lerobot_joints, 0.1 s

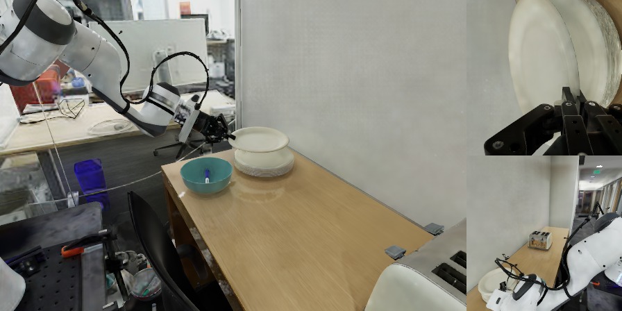R joints 70 69 -39 -78 -40 138 30, 676 395 105, 75 -47 -47, -38 29 -88, 7. Camera 266 -456 514, 39 80 -46, 90 -44 -1
{"j1.pos": 70.4, "j2.pos": 69.1, "j3.pos": -39.0, "j4.pos": -77.8, "j5.pos": -40.2, "j6.pos": 138.4, "j7.pos": 29.6, "grip.pos": 8}

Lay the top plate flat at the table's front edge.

{"j1.pos": 74.1, "j2.pos": 60.5, "j3.pos": -41.0, "j4.pos": -90.9, "j5.pos": -41.4, "j6.pos": 138.5, "j7.pos": 29.8, "grip.pos": 0}
